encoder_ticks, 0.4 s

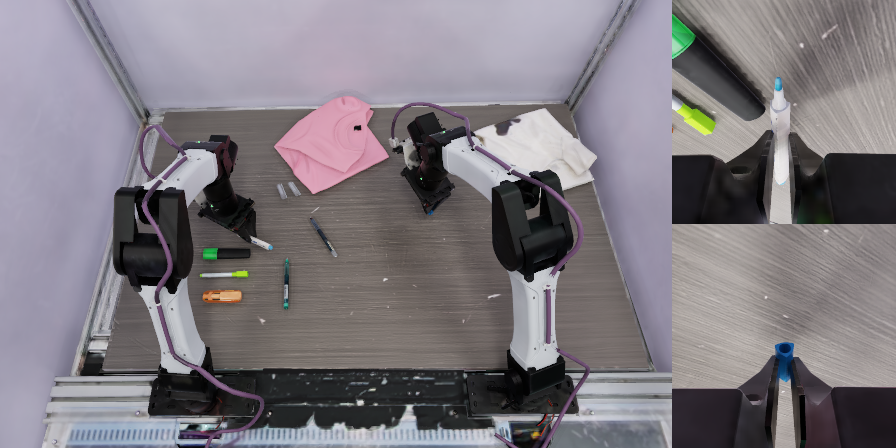R joints 20 124 95 -49 1 -10, 410 -166 39, 22 7 -97, 49 -87 4, 10. L joints -4 116 83 -61 1 -64, 340 244 43, -6 -2 -100, 87 -50 -5, 11. Camera -159 15 966, 49 3 -87, 0 -100 -3
2272,3453,3132,1495,2059,1936,10,2001,3362,2992,1355,2059,1315,11

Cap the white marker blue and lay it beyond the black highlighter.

2422,3231,2818,1947,2027,1551,0,1967,3316,3020,1281,2201,1749,0
